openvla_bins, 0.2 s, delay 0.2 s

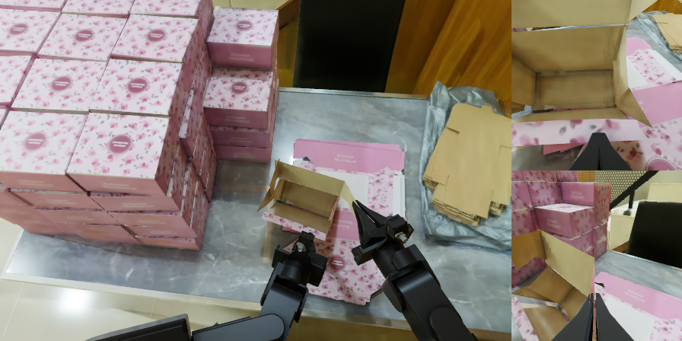R 191 69 676, -39 -75 53, 91 -38 13, 2. L 117 139 771, 40 -60 69, 91 34 -24, 0. Camera 834, -6 -47 -88

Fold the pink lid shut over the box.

128 128 128 128 128 128 0 128 128 128 128 128 128 0
